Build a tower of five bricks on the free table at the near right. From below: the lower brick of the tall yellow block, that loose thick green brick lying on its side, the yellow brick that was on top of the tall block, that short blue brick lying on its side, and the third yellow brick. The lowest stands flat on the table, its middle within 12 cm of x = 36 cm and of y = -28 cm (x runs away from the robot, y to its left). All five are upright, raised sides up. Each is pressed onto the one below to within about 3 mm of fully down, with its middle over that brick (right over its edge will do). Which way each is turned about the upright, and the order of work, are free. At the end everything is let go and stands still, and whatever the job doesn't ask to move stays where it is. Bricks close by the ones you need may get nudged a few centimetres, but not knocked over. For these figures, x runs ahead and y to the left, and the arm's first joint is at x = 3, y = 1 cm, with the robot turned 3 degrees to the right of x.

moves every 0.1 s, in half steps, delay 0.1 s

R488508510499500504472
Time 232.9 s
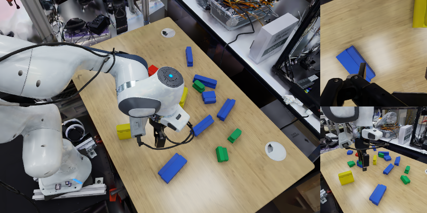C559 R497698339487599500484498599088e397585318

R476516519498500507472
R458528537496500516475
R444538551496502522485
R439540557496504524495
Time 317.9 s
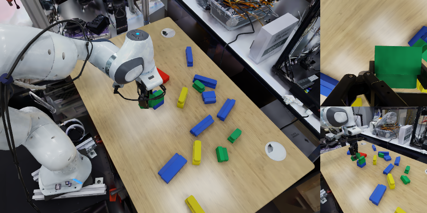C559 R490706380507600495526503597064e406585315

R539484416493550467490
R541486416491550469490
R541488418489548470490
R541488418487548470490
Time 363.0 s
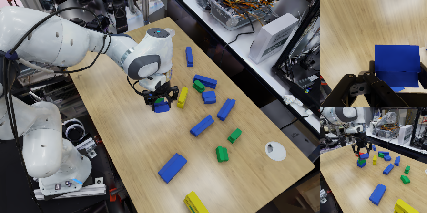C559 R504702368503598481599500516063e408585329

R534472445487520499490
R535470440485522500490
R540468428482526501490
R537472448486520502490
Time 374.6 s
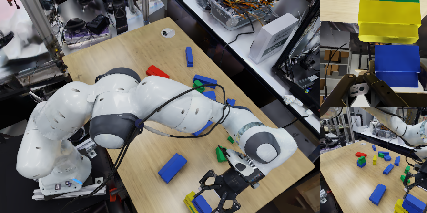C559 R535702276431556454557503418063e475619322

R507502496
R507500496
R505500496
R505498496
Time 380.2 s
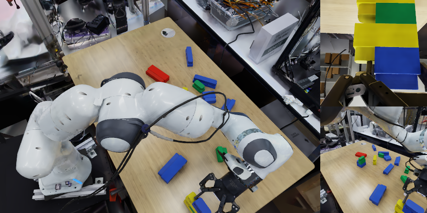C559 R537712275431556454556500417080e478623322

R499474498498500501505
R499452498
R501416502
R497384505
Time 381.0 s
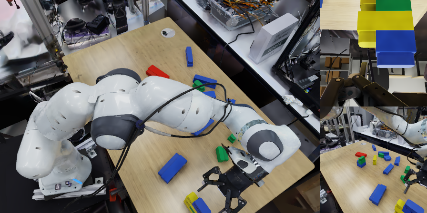C559 R539700280435561455556499417085e474618323

R467476598512486490500
R469484569506490492500
R468490565506490490475e447446532
R471494568507490490475e444446530
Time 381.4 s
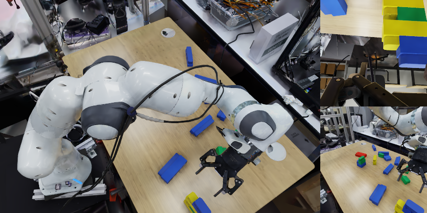C559 R539700293440566455561500420084e470612326

R470496579509488487479
R472488562507490490488
R470488564507490488500
R471490568509490487500
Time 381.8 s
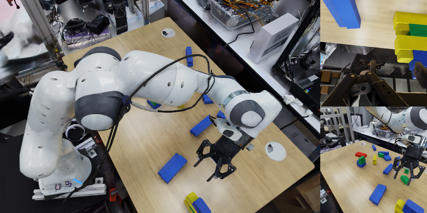C559 R538703304446571455564501423060e466608330

R472494578510490485500
R472490562507492490500
R472490564509490489500
R473492568511490487500
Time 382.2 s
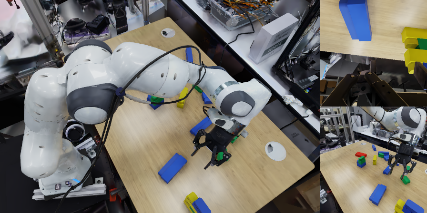C559 R537705316453577457567500426060e461605332

R474496578513490486500
R473490559507492490500e449466518
R472492564507490490500e448466521
R473494568509488487500
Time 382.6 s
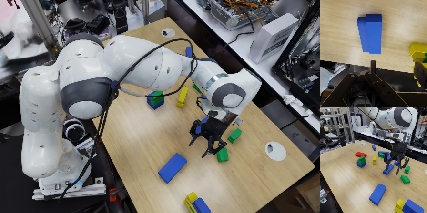C559 R536708328460583461571501429060e457602334

R476498577513488486500
R476492556509490489500
R474492557509490489500
R476494563511490489500
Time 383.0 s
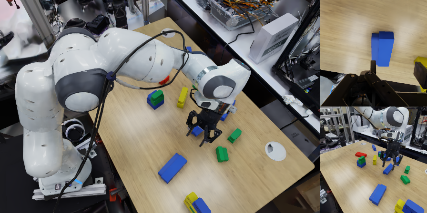C559 R535711340467587464574500433060e454600337

R475498575513490488500
R475494559510492491500
R476494561509490489500
R477496567511488489500
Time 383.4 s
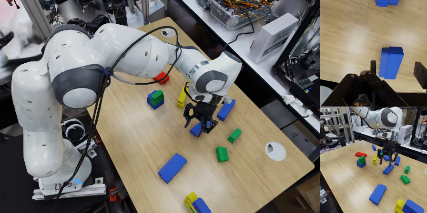C559 R534713351473591468576500436060e451599338

R478500577513488488500
R477494558510490491500e461482515
R477496560510490491500e461482515
R479496564511488489500
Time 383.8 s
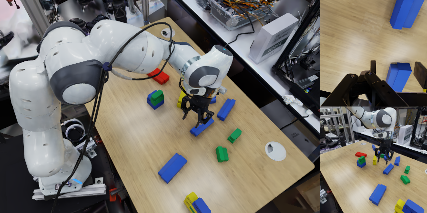C559 R534716362478594473579500439060e450598340

R479500574515486487500
R480494553512488490500
R480494555514488490500
R482496561517486487500
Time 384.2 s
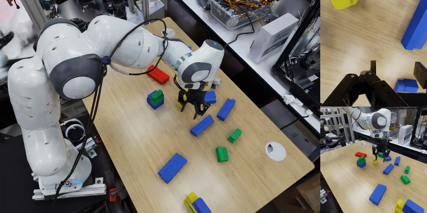C559 R533719375485597479582500442060e448597343

R479498574521482486500
R476500584525478485500
R476500584529474484500
R477498567525476485500
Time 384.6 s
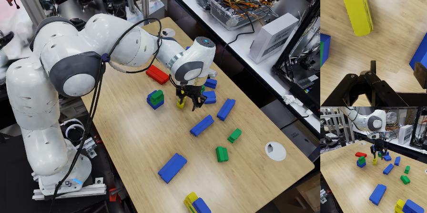C559 R533722389495599491585500447060e446597343

R478496554525476485500
R479492543525476487500
R479490537523476487500
R481488522516480491500
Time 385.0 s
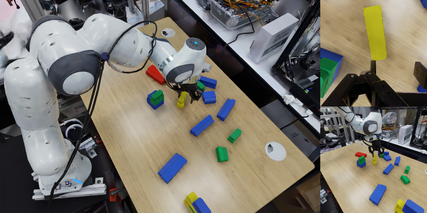C559 R532724398501600503588500453060e445596344

R482486516516480491500
R484486511514480492500
R486486508514480492500
R485486506512482492500
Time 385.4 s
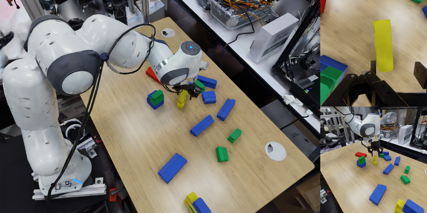C559 R531725403505599514591501459060e444596343

R485484506512482492500
R483484507512482492500
R483484507514482492500
R484484500509484493500
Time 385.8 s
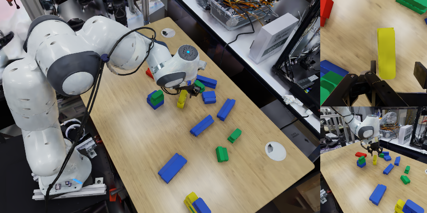C559 R531725407508597522593501463060e444596343

R486484494505486495500
R487482489501488496500
R487482489499490498500
R487482489499490498500
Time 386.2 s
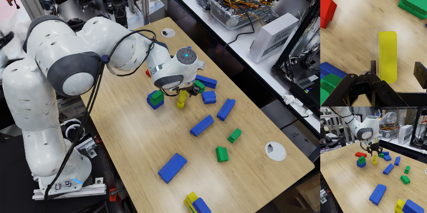C559 R531726407509597524593501464060e444595343

R485482490499490498500
R485484492499492498500
R488486493
R493492496
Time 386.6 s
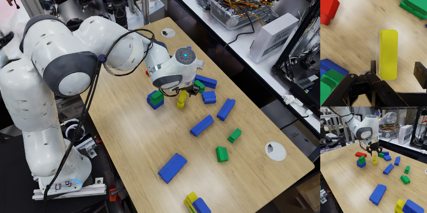C559 R530724406509597524595499468060e442595342

R495498497
hold
R500504500
R501504502
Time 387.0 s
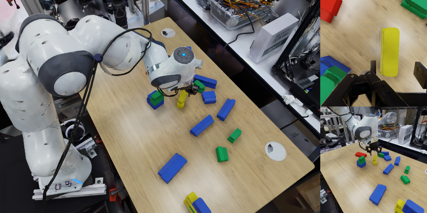C559 R529723405509597524595499468060e441594341

R502504501
R505502503
R505502503
R505502503
R505502503
R505502503
R505510505
R506518507
R508538512
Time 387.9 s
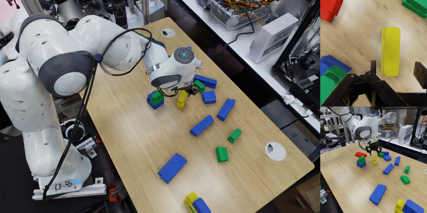C559 R529723405509597524595499468060e442594341

R511558518
R515570523
R518574526
R518570526
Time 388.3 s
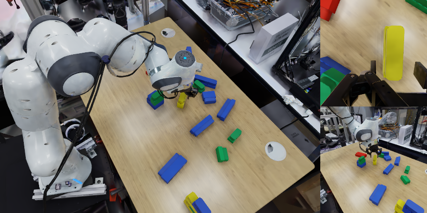C559 R529729406507597523595501468060e445596343

R515550523
R514540521
R512532520
R512528520
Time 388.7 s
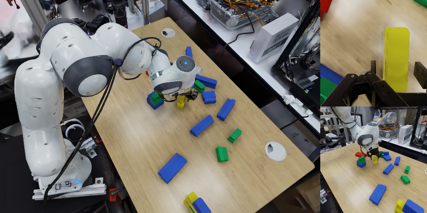C559 R530738408506597523595501468060e451600346

R509528518
R509528518
R509524516
R509524516
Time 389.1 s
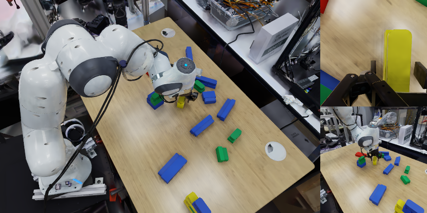C559 R530741409506597524595502468060e453602347

R509522516
R508518514
R506514515
R506510513
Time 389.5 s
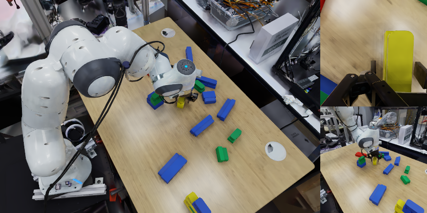C559 R531742409506597524595502468060e454603347

R506508513
R506506513
R505506511
R503506510
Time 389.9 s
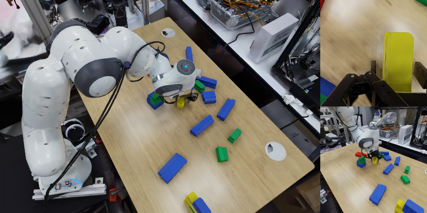C559 R531743410507597524595501468060e455604348

R502506506
hold
R503500497
R503498495
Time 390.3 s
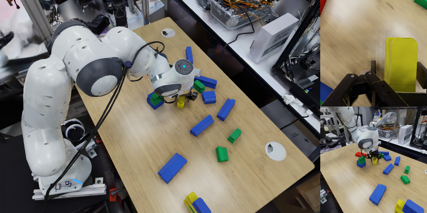C559 R531744411508597524595500468060e455604349

R503498495
hold
hold
hold
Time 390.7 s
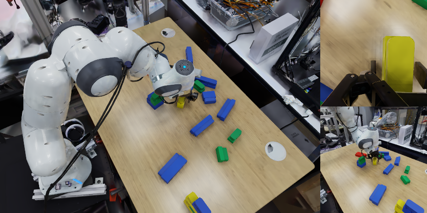C559 R532744411509597524595499468060e455604349

hold
R498498501499500502460
R498498501499500502460
R498498499499500502460
R498498499499500502460
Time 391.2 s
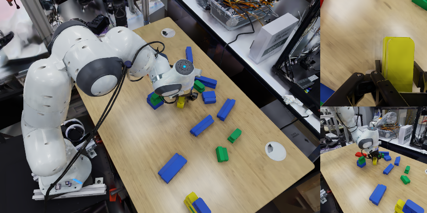C559 R532744411509597524595499468037e455604349

R498498499499502502463
R498498499499502502469
R498498499501502502469
R498500499500502500469
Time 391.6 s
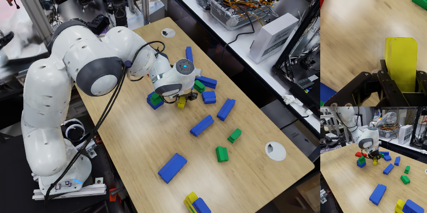C559 R532744411508597524595500469032e455604349

hold
hold
R497486497
R497472497
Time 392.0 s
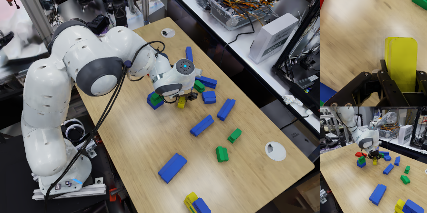C559 R532743411508597524595500468032e454604349

R497446476500496500490
R498422455500490500490
R500408417500484500490
R497404385499478498490
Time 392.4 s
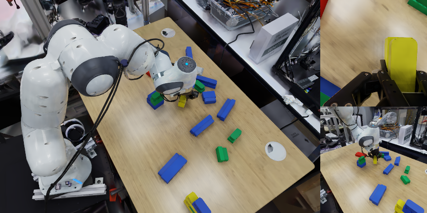C559 R532738409507597524595500469032e452602347

R492416376499476498490
R486430383500476500490
R482440397502476499490
R481460433502482499490
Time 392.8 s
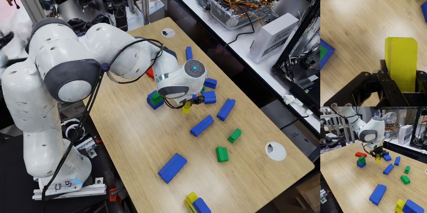C559 R534726390504597524598501479032e445595338

R484464434501482498490
R484464430501480498490
R487458416501478498490
R491464430501484498490
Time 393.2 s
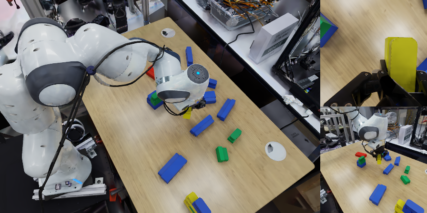C559 R533722383503597524599501485032e440592334

R492462427501484498490
R491460424501482498490
R491458415501480498490
R491466432503484497490
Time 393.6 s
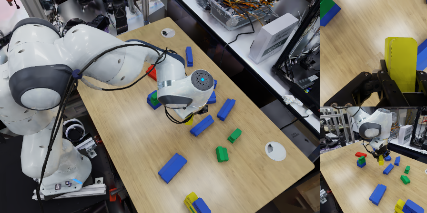C559 R534716371501597524600501493032e436590331

R492466427503484497490
R491466424501482498490
R492462413501480498490
R493470431501484498490
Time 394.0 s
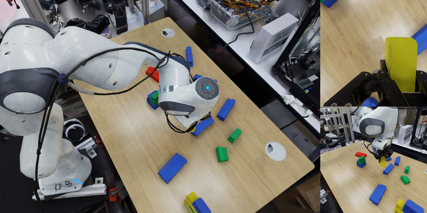C559 R534712361499597524600501498032e433588328

R494468427501482498490
R495468423499480498490
R498464411499478498490
R500470427499482496490
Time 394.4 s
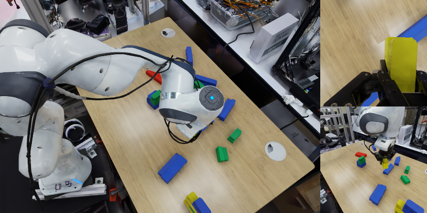C559 R533708351498597525600501505032e430587326

R503468422499482496490
R502468418497480497490
R501466408498478499490
R502472427498482499490
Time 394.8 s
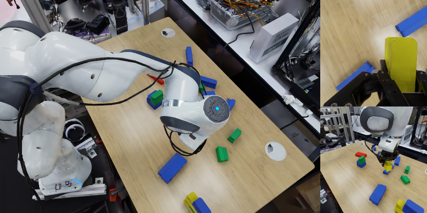C559 R533703339496597525599501513032e428587324

R503472422499482498490
R504472418498480499490
R505470407498478499490
R506476424497482497490
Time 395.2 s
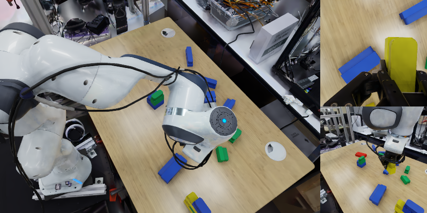C559 R533700330494597525598501518032e428587322

R507476421499482496490
R506478417498480499490
R505474405498478499490
R506482424498482499490
